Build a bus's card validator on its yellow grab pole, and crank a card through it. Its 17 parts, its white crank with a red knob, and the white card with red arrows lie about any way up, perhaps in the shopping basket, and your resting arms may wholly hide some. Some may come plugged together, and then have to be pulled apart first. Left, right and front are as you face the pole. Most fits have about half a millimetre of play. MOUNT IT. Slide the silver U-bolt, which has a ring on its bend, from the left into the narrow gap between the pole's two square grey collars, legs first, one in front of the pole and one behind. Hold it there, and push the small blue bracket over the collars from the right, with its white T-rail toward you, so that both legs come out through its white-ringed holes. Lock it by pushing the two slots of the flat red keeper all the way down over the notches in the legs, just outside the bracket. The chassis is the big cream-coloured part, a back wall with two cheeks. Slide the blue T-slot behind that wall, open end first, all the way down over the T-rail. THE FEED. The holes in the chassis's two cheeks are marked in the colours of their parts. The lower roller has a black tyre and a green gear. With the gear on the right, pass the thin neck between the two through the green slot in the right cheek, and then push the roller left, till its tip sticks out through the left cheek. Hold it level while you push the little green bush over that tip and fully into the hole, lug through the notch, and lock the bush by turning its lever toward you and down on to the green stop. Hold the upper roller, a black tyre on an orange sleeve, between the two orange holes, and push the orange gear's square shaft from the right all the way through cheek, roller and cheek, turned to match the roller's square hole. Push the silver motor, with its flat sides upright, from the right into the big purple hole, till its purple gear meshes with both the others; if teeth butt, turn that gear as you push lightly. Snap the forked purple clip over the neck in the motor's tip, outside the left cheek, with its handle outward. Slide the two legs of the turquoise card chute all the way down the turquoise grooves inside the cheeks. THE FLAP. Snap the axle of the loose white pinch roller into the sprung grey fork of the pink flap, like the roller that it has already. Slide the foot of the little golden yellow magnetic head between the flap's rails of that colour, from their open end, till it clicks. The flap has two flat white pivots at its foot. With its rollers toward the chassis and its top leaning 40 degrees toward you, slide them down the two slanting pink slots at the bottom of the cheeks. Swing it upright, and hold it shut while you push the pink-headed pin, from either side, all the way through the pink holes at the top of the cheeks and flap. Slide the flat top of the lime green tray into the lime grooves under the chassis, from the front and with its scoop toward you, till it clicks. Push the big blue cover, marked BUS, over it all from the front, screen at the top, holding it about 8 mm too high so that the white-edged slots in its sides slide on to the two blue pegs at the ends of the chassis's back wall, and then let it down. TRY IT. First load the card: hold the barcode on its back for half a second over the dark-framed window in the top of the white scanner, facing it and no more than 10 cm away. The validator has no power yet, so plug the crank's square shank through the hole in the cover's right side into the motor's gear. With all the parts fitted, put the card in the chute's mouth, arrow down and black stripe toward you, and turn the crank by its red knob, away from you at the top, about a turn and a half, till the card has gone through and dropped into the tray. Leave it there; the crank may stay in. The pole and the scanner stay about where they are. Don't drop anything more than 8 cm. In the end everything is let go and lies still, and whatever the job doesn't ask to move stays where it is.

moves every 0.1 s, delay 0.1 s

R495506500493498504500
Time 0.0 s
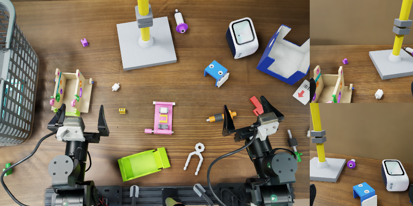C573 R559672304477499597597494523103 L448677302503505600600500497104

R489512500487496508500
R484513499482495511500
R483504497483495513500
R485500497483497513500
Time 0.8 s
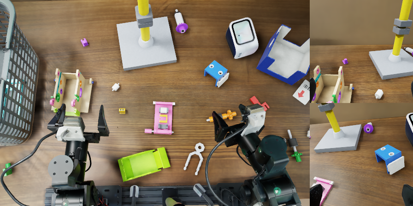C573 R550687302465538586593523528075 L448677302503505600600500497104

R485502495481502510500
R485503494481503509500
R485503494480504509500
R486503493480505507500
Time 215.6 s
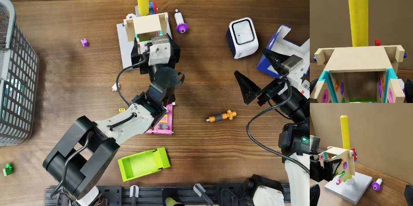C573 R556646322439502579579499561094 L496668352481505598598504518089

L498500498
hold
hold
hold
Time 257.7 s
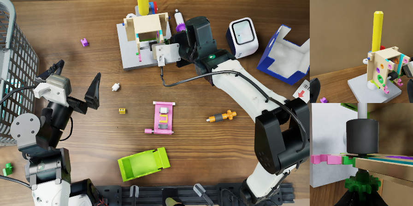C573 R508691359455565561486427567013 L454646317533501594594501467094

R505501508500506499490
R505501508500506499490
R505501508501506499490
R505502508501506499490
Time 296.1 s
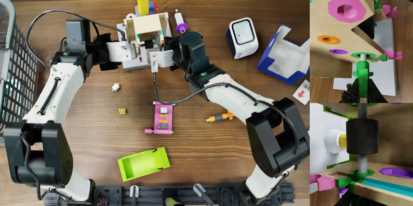C573 R504690361457548576491413549013 L478686351559563550518551416007

R498500500 L522500504501504498493
R497500500 L521500503501505498493
R497500500 L521500503501505498493
R497500500 L521500503501505498493
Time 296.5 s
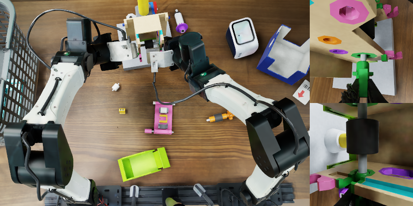C573 R504690361457548577491413549013 L478686351558563551518551416007

R498500500 L521500503501505498493
R498500500 L521500503501506497493
R497500500 L521500503501506497493
R497500500 L522500503501506497493
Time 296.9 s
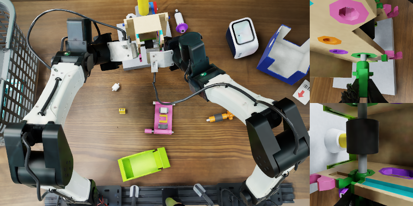C573 R504690361457548577491413549013 L478686351558564551518551416007

R498500500 L521500503501506497493
R498500500 L521500503501506497493
R497500500 L521500503501506497493
R497500500 L521500503501506497493
R497500500 L521500503501506497493
R498500500 L500500500500500500493
R497500500
R497500500
R498500501
R498500501
R498500501 L499500500500502499493
R498500501 L497500500501503498493
R498500500 L495500500501505497493
R498500501 L496500498501506496493
R498500501 L497500499500505497493
R498500501 L499502500500504498493
R498500501 L500502500499503498493
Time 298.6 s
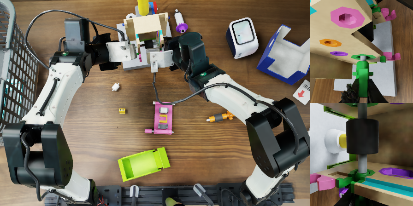C573 R504690360457548576491413549013 L478685350561562550516552416007

R498500501 L500502501499503498493
R498500501 L500502501499503498493
R498500501 L500502501499503498493
R498500501 L500502501499503498493
R498500501 L500502501499502498493
R498500501 L500502502
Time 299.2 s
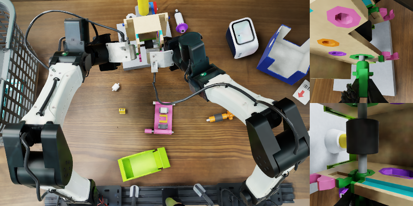C573 R504690360457548576491413549013 L478685350561562549515552416007

R498500501 L500502502
R498500501 L500501502
R498500501
R498500501
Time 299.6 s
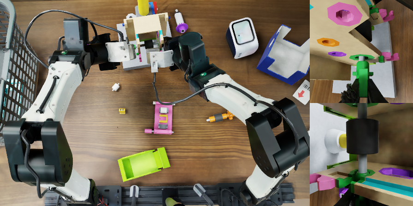C573 R504690360457548576491413549013 L478686350563561548515551415007

R498500501
R498500501
R498500501
R498500501
R498500501 L501500501
R498500501 L502500501
R498500501 L503500501501499501493
R498500501 L503500501502499501493
R498500501 L503501502504499502493
R498500501 L504502501505499502493
R498500501 L505502500502499501493
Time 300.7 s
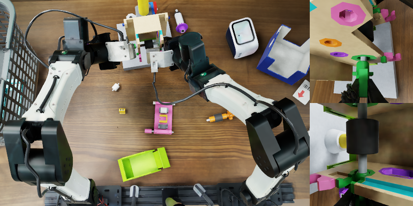C573 R504690361457548576491413549013 L478686351563560549515553416007

R498500501 L506501499499499501493
R498500500 L507500500496499501493
R498500501 L507500501494499500493
R498500501 L507500502496499501493
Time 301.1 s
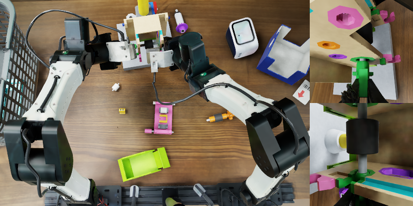C573 R504690360457548576491414549013 L479686351563561547515550415007

R498500501 L506500502500499501493
R498500501 L506501501
R498500501 L506501501502498501493
R498500501 L506501501
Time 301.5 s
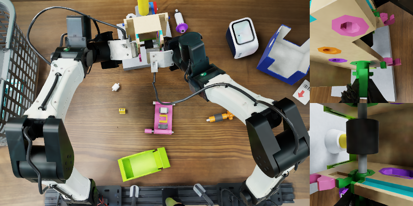C573 R504690360457548576491414549013 L480686351563562546514550414007

R498500501 L505501500
R498500501 L504501500
R498500501 L504501500
R498500501 L504501500
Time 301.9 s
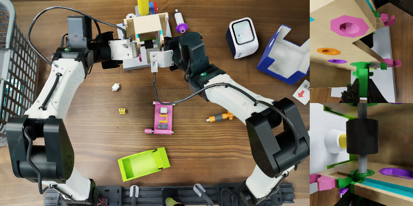C573 R504690360457548576491414549013 L481686352564561547514550415007

hold
R498500501 L497501499
L496500499
R498500501 L496500499
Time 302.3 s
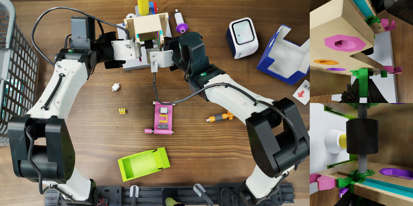C573 R504690360457548576491414549013 L482686352564561547515551415007

L496500499
L497500500
hold
hold
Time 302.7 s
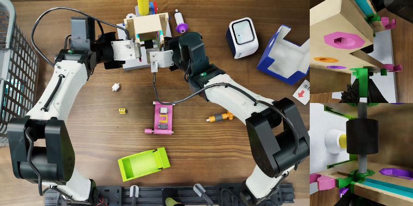C573 R504690360457548576491414549013 L482686352563561548515551415007

hold
L501500500502500501493
L502501500505500501493
L504501501503500501493
L505501501499500500493
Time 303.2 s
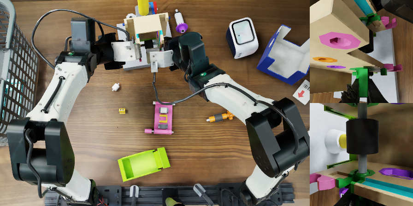C573 R504690360457548576491414549013 L482686352562560550515554417007

L506501502
L507501503497501499493
L507501502497501500493
R498500501 L507500503
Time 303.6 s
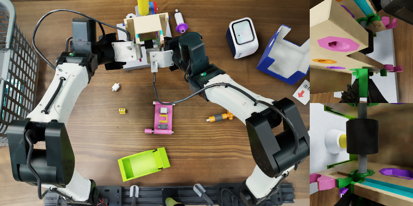C573 R504690360457548576491414549013 L482686351561561550516553417007

L506501503
L506501503498502498493
L506501503498502498493
L507501503498502498493
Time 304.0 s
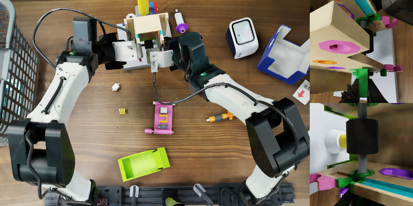C573 R504690360457548576491414549013 L482686351560562550516552416007

L506501502
L505501502
L504501502
R498500501 L504501502
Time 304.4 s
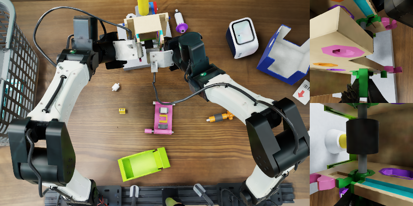C573 R504690360457548576491414549013 L482686352561563549515551415007

R498500501 L504501502
L504501502
R498500501 L504501502
R498500501 L504501501
L504501502
L504501502
R498500501 L504501502
R498500501 L504501501
L504501501505502499493
L503501501510502500493
R498500501 L503502499514502501493
R498500500 L502502499516501503493
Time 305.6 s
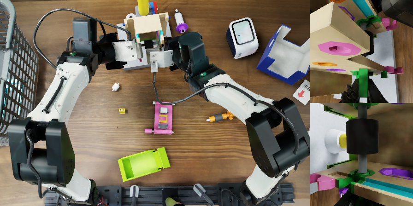C573 R504690361457548576491414549013 L482686352562559552516556419007

R498500501 L502502499517500504493
R498500501 L502502499517500505493
R498500501 L502502499517500505493
R498500500 L502501499517500506493
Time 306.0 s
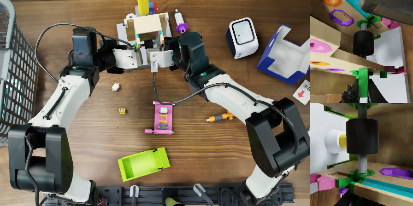C573 R504690361457548576491414549013 L482686351562549561515569429007

R498500501 L502501499517499506493
R498500501 L502501499517499506493
R498500500 L502502499516498506493
R498500501 L502502499516498507493
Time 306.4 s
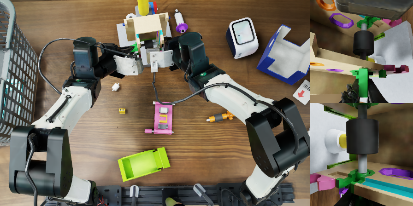C573 R504690361457548576491414549013 L482687351561540568513580442007

R498500501 L502502499516498507493
R498500501 L502502499516498507493
R498500501 L502502499516498506493
R498500500 L501502500516498505493
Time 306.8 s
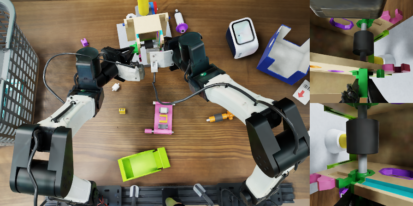C573 R504690361457548576491414549013 L483688351559530575510590457007

R498500501 L501502500516499505493
R498500501 L502502500515499505493
R498500501 L502502500515499505493
R498500501 L502501500516498505493
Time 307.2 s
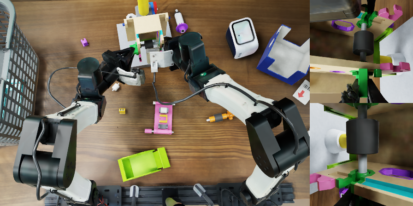C573 R504690361457548576491414549013 L483688351558518579507596472007

R498500501 L502501500516498505493
R498500501 L501501500515498505493
R498500500 L502501500515498505493
R498500501 L502501500515498505493
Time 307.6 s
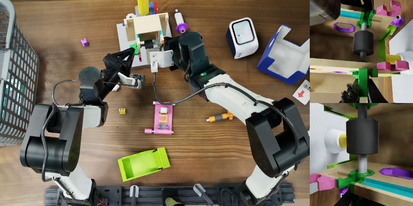C573 R504690361457548576491414549013 L483689351558506581504599489007

R498500501 L502501500515498505493
R498500501 L502501500515498505493
R498500501 L502500500510498504493
R498500501 L502499500505498503493
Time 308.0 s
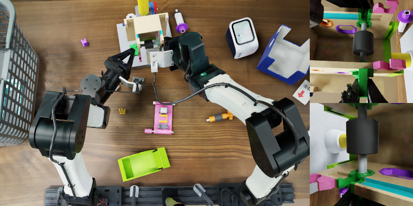C573 R504690361457548576491414549013 L483689351558496582502600504007

R498500501 L502499501503498503493
R498500501 L502499500503498503493
R498500501 L502499500503498503493
R498500501 L502499500503498503493
R498500501 L502499500503498503493
R498500501 L502499500503498503493
R498500501 L502499500503498503493
R498500501 L502499500503498503493
R498500501 L502499501503498503493
R498500501 L502499500503498503493
R498500501 L502499500503498503493
R499500500500499500490 L501499501502499501493
R500500500500500500490 L500499502500500500493
R500500500500500500518 L500499501500500500520
R500500500500500500518 L500499501501500500520
R501500500500500500514 L500499501500500500514
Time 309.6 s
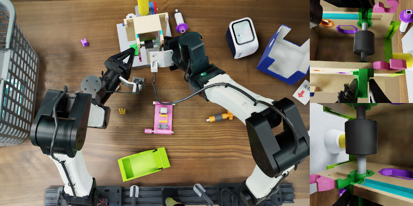C573 R503689361457547577492413549029 L483689351558495581502600505025

R503503498
R503504498
R503503498
R506501494 L497500496
R509499490 L494501492
R511496486 L492501490
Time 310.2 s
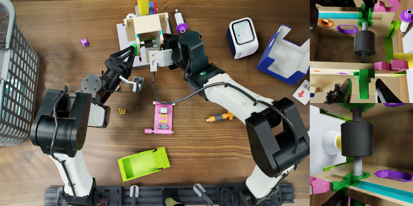C573 R503690360457548576491413549030 L483689351558495581502600504026

R511492485 L492501487
R511486488 L492499489
R511487488 L491497490
R511491488 L491496490
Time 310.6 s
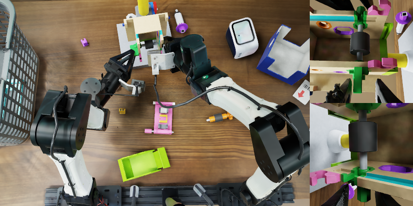C573 R505688358456547576491413549030 L482691349558497581502600503026

R512493488 L491495490
R512493488 L491494490
R510494490 L492493492
R509496493 L493491494
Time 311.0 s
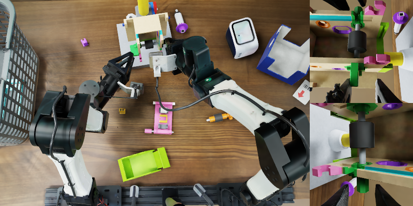C573 R506687355456547576491413549030 L481692347558497581502600502026

R509497495 L493491495
R509498495 L494491495
R508498495 L494491495
R509498495 L494491495
R507497497 L495492496
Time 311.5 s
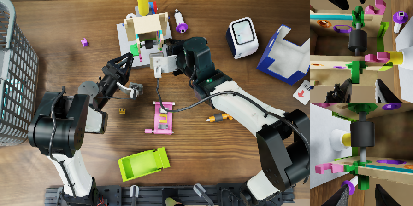C573 R506687354456548576491414549030 L480690346558496581502600503026

R504498498 L497496498
R503500500
R503501500
R503501500
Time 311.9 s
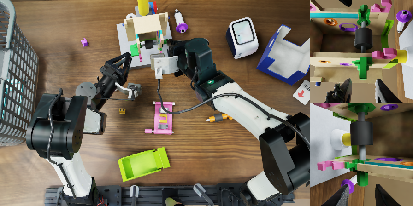C573 R507686354456548576491413549030 L480689346558496581502600504026

R502500500
hold
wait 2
R514504496496501497500
R528509491493501494500
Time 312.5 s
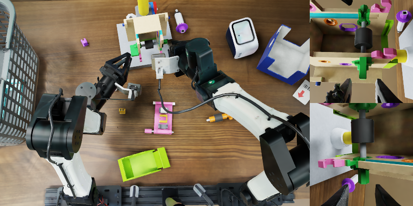C573 R508687353457550575490415551030 L480689346558496581502600504026

R524505493495501495500
R524508496494500494500
R525516495491499493500
R530518497490499492500
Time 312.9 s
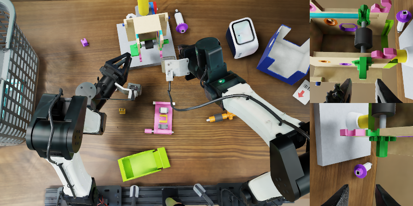C573 R519692350464562570485422561030 L480689346558496581502600504026

R531515497490499493509
R530514496489498494509
R527510498490498495505
R526506499491498496500
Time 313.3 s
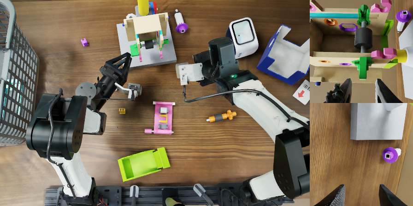C573 R533701345471577558480437575039 L480689346558496581502600504026

R526506499490498497500
R525508498490498498500
R525509496489497499500
R525512492487497499500
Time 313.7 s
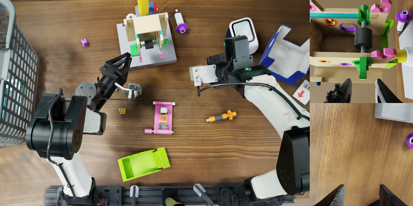C573 R544704341475585546479449583039 L480689346558496581502600504026

R522513493488497500500
R522512491487498501500
R523512487485498502500
R520509490487498503500
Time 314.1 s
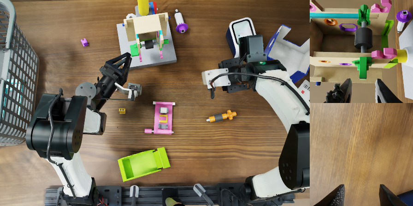C573 R554708333476593529479466592039 L480689346558496581502600504026

R519508488487498505500
R520507483486498506500
R515505488489498506500
R514504486488499507500
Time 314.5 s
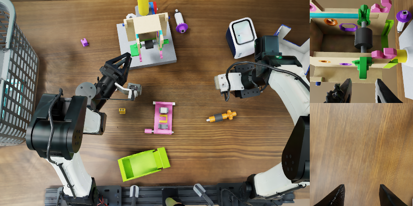C573 R562710325473595514482481597039 L480689346558496581502600504026

R514502482486499509500
R512502487489500508500
R509502491492500509500
R505501490492500509500
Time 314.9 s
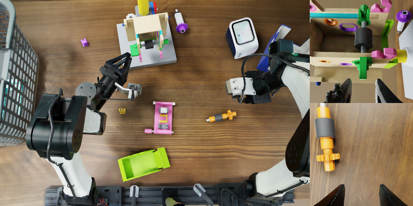C573 R567709317467594500485495599039 L480689346558496581502600504026

R506501489492500509500
R504501494494500508500
R502504497495500507500
R500506499496500507500
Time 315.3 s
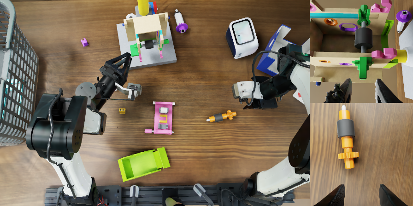C573 R569709312460591492487503599039 L480689346558496581502600504026

R499507498496500506500
R499507498496500506500
R498507496495500506500
R498509495495501506500
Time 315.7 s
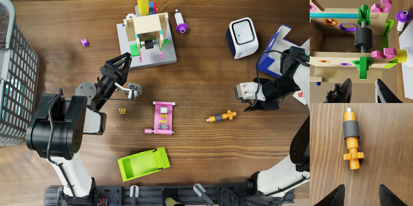C573 R570709310456589490488505599039 L480689346558496581502600504026

R498509495495501505500
R497508496496500504500
R497508496495500504500
R496508496496499503500
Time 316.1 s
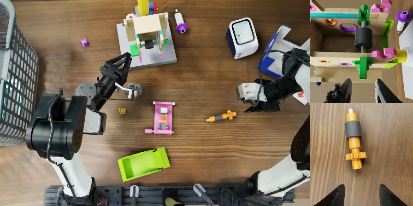C573 R570709310454588490489506599039 L480689346558496581502600504026

R497509497496500503500
R497508498496500503500
R497508498496500503500
R498506498497499502500
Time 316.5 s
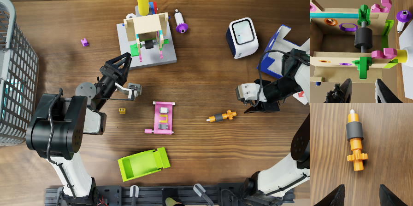C573 R570711309453587487489508599039 L480689346558496581502600504026

R499503499
hold
hold
hold
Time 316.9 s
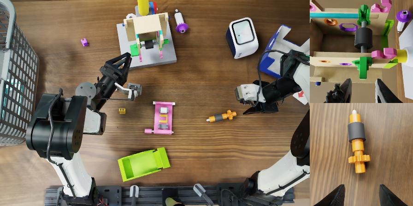C573 R570711309452587486488509599039 L480689346558496581502600504026

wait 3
R497505499506503499500
R495510497511505499500
R493509493512507499500
R495499496509506499500
